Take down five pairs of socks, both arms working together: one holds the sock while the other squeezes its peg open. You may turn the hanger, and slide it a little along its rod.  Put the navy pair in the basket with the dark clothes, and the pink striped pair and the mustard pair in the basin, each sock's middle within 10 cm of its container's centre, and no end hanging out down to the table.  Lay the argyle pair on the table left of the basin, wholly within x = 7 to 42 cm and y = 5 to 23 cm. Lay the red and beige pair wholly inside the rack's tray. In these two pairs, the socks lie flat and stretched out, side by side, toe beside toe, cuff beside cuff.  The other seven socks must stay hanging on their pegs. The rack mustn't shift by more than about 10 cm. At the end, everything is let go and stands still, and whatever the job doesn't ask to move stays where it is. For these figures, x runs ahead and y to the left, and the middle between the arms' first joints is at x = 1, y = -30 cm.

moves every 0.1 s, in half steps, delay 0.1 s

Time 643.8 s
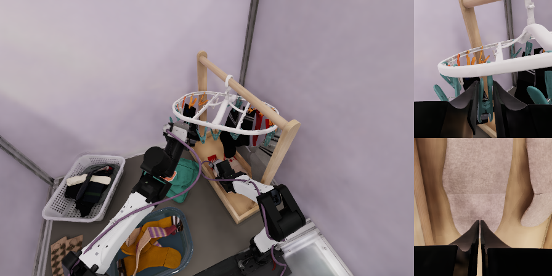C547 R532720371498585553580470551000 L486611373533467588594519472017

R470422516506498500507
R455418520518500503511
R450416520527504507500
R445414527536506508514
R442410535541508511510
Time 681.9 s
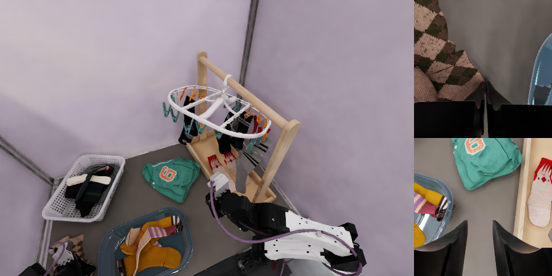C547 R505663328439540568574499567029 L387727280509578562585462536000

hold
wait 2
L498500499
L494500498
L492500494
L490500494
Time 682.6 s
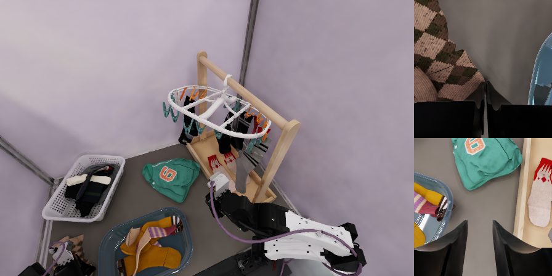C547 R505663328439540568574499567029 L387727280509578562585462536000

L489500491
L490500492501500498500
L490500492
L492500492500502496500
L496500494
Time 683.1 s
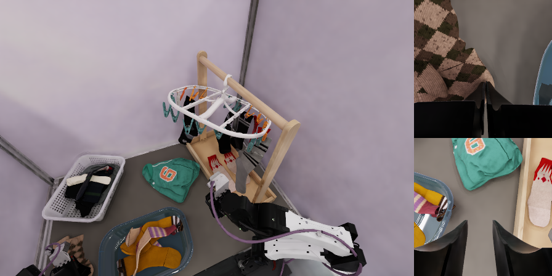C547 R505663328439540568574499567029 L384727278508579561585462537000

hold
L509490499502502501500
L516482502
L516468504500500504514
L513458505501500509507
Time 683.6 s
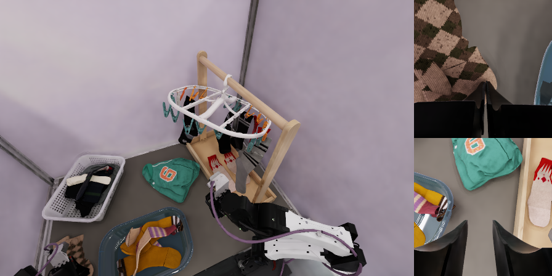C547 R505663328439540568574499567029 L384725278509579561586463536001

L498434504500498515519
L480414500499496519510
L467398497500494522527
L466396494499494523517
L470402490498496521529
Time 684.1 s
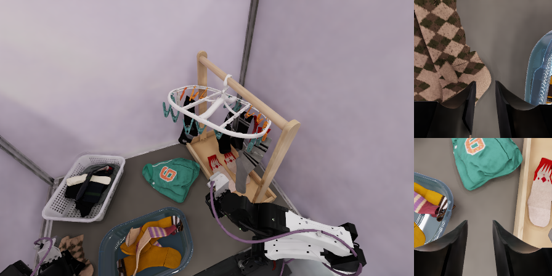C547 R505663328439540568574499567029 L378709280496578563590475536035

L471406486495496522518
L468404484495496522529
L463402485496496524517
L463400485496496526529
L463400485497496527518
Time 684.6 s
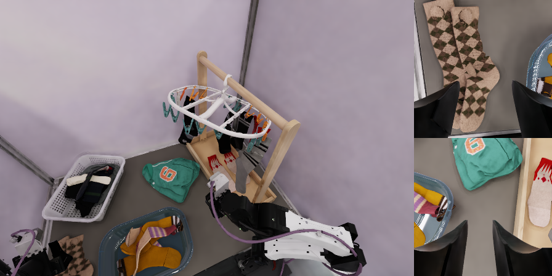C547 R505663328439540568574499567029 L371689280483576562592490537073

L476434486497498518512
L488468486496498509500
L498500488
L501506492
L498504495
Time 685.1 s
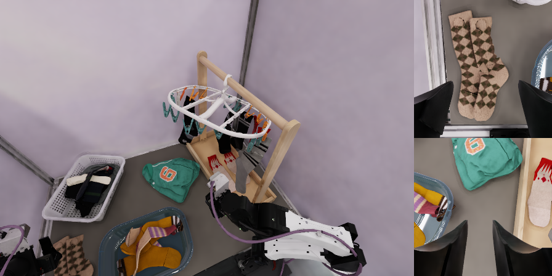C547 R505663328439540568574499567029 L368680278477576561593497538086

L495502496
L496500498
hold
hold
hold
L504524480495490496482
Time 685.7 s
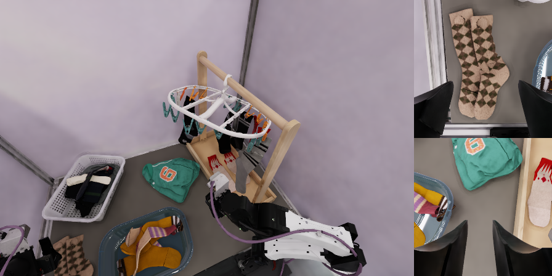C547 R505663328439540568574499567029 L368680278477576561593498538086

L512546462489482491482
L516558452485478489487
L520564446482476486480
L522566442480472485481
L523564445480474485486
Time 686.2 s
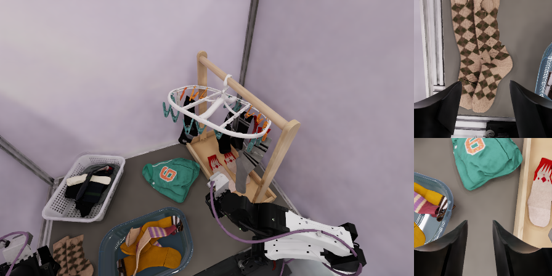C547 R505663328439540568574499567029 L370689270475582551588497547050

L527570440479472483481
L528570438477470482481
L526566442479472483487
L527568440479472483480
L528570438479470483481
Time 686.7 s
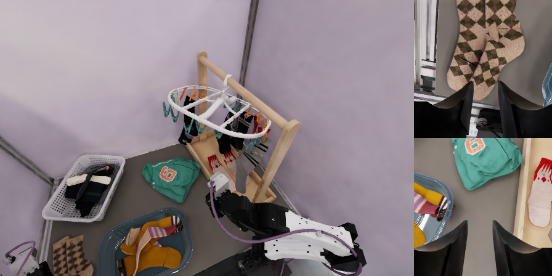C547 R505663328439540568574499567029 L373701260476590537580497560026

L527566440480472485487
L526566444480472485487
L521562450481476488488
L515548463486480492494
L509544478492486494500
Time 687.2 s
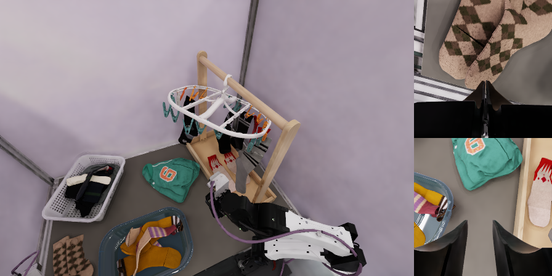C547 R505663328439540568574499567029 L378711251481595523571497571000

L503540488494492498500
L503544493497494497500
L503546493497494497500
L502544494497496497500
L502540496
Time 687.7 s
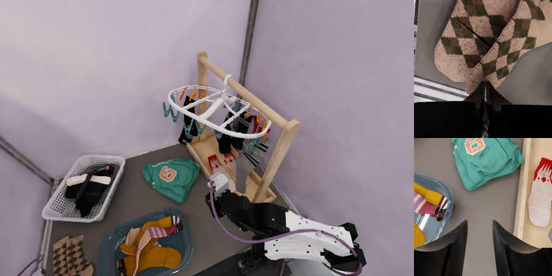C547 R505663328439540568574499567029 L379718248482596519569498573000

L502534496
L503524499
L503522497
L503524497497496497500
L507530494497496497500
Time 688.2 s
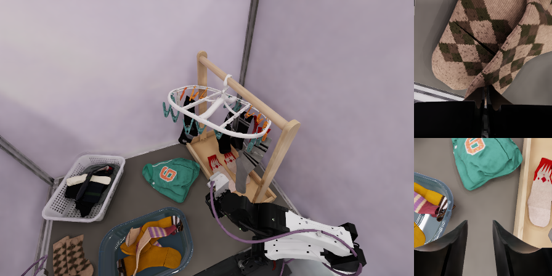C547 R505663328439540568574499567029 L378722248481596519568499573000

L509530495496496494500
L509524495
L507516499
L507512499
L510512498
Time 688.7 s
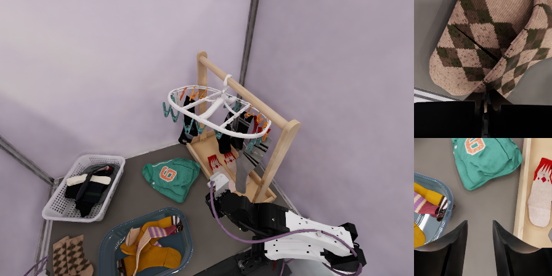C547 R505663328439540568574499567029 L378724248482597518568499573000

L510512496
L512512496
L510510498
L507506499
hold
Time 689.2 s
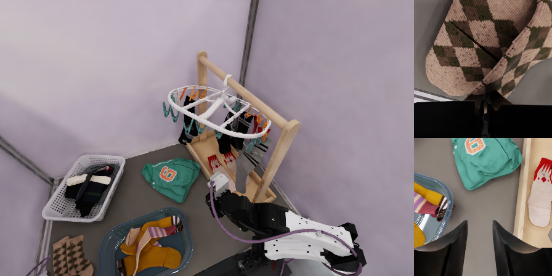C547 R505663328439540568574499567029 L379725248483597517567498574000

hold
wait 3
L498462504505506504500
L498422506507508509500
L493386521514516512514
L489364537519522517509
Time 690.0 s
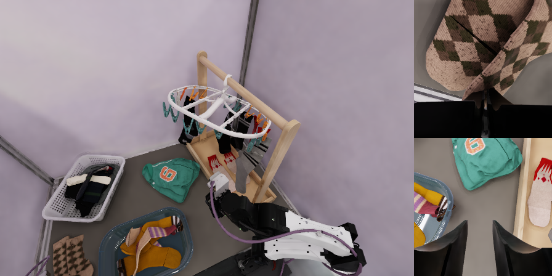C547 R505663328439540568574499567029 L378719248479596519567500574001

L493370558524530514527
L502382572528534512517
L503384586530538510533
L498380592533540514520
L495376595534540516534
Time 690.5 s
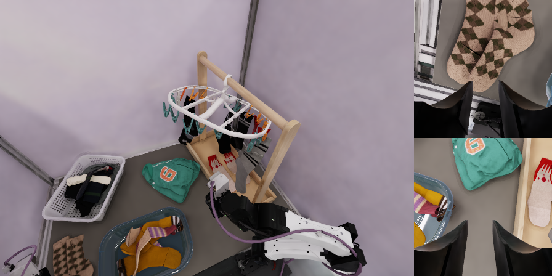C547 R505663328439540568574499567029 L374696260472588537579499562046

L493378595534540516521
L493380595534540516534
L492378596535540519520
L499412571527532513514
L503444545518522508500
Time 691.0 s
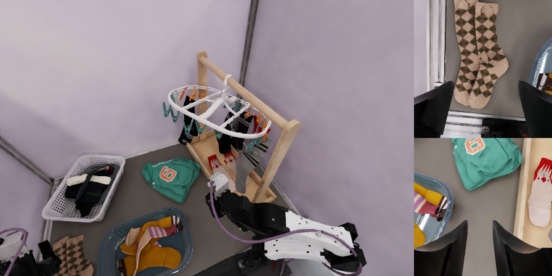C547 R505663328439540568574499567029 L370677276473577558589498545086

L503470523511514505500
L502476516509510504500
L500476515507510505500
L501476513507510505500
L499478513507508505500
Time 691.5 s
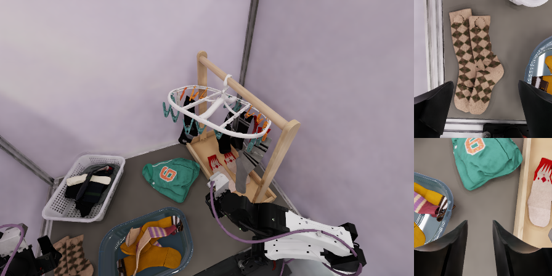C547 R505663328439540568574499567029 L371675278474575561591497541086

L503486508505506504500
L503494503
hold
hold
hold
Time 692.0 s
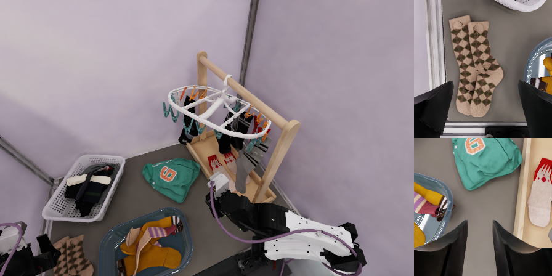C547 R505663328439540568574499567029 L371673279475573563592498539086

hold
hold
hold
hold
hold
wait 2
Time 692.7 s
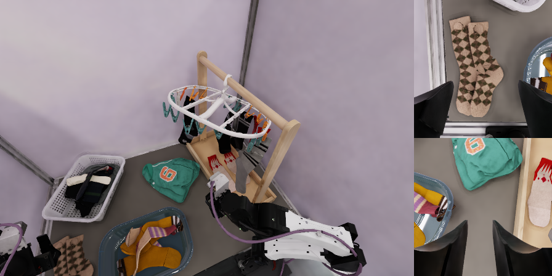C547 R505663328439540568574499567029 L371673279475573564592498538086

hold
hold
hold
hold
hold
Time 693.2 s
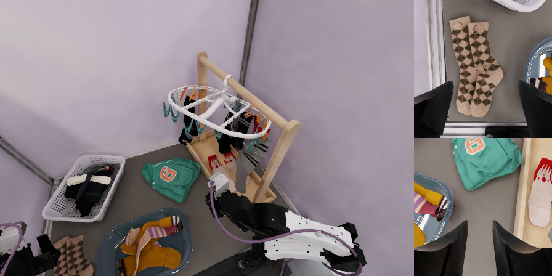C547 R505663328439540568574499567029 L371673279475573564592498538086

hold
hold
hold
hold
hold
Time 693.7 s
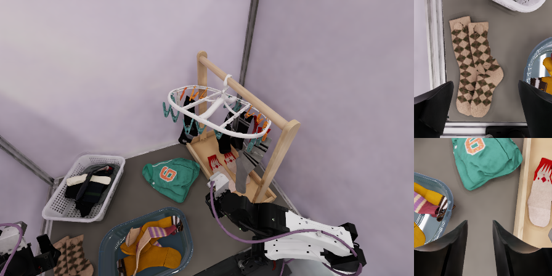C547 R505663328439540568574499567029 L371673279475573564592498538086

done
